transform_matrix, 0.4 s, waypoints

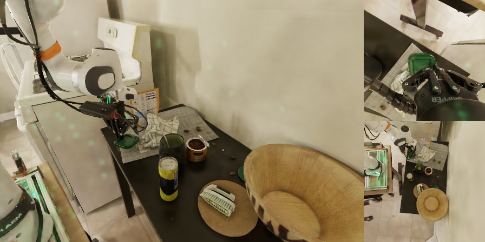R 367 178 59, -4 -1 -100, -35 94 0, 13. Camera 131 -425 522, 60 60 -54, 72 -70 2
matrix: -0.937 -0.348 -0.038 0.367 -0.348 0.937 -0.013 0.178 0.040 0.001 -0.999 0.059; gripper: 0.013

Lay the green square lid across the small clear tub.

matrix: -0.937 -0.349 -0.016 0.367 -0.349 0.937 -0.003 0.181 0.016 0.003 -1.000 0.059; gripper: 0.000
